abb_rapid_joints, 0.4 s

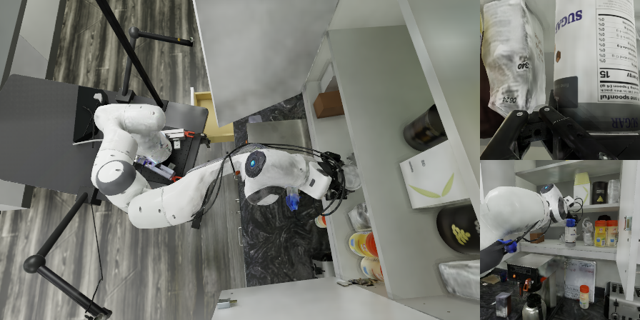R joints 101 -71 -82 -100 -87 145 18, 781 -111 677, 85 18 -50, -21 98 0, 71. Camera 491 -353 1421, -6 30 -95, 98 19 0
MoveAbsJ [101.2,-71.1,-82.0,-99.6,-86.8,145.1,18.4], vmax, fine, tool0;
g_MoveTo 70.8;

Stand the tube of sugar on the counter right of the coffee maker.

MoveAbsJ [100.8,-70.8,-80.7,-99.8,-85.8,144.0,17.9], vmax, fine, tool0;
g_MoveTo 30.7;
